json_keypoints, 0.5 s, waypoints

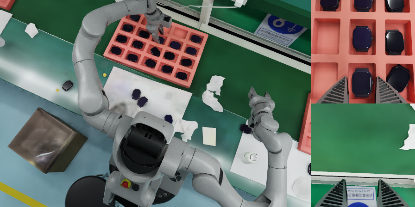R 456 -367 173, 71 3 -71, -5 100 0, 61. L 590 217 41, 1 -20 -98, -100 -6 0, 53. Camera -70 -63 1392, 21 10 -97, 41 -91 -1
{"right": {"points": [371.4, -371.2, 258.1, 458.3, -407.8, 173.5, 454.1, -326.5, 173.1]}, "left": {"points": [589.2, 241.1, 158.6, 554.1, 214.5, 41.2, 626.7, 219.2, 41.0]}}

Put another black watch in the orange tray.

{"right": {"points": [371.3, -371.3, 258.0, 458.3, -408.1, 173.4, 454.0, -326.2, 173.1]}, "left": {"points": [587.0, 239.5, 173.3, 551.2, 212.9, 55.8, 625.2, 217.6, 55.7]}}
